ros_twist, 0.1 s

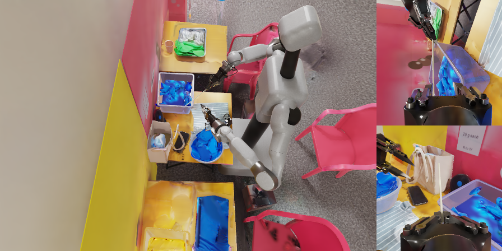R 394 -164 252, 62 63 -46, 75 -66 10, 3. L 415 -11 277, 47 -81 -35, -22 28 -93, 40. Camera 468 826 1669, 2 -45 -89, -100 -6 1

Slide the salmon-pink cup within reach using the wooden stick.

right_twist: {linear: {x: 0.040, y: -0.139, z: 0.004}, angular: {x: -0.21, y: -0.24, z: -0.16}}
right_gripper: {position: 0.000}
left_twist: {linear: {x: -0.004, y: 0.138, z: 0.011}, angular: {x: 0.00, y: 0.00, z: 0.00}}
left_gripper: {position: 0.040}
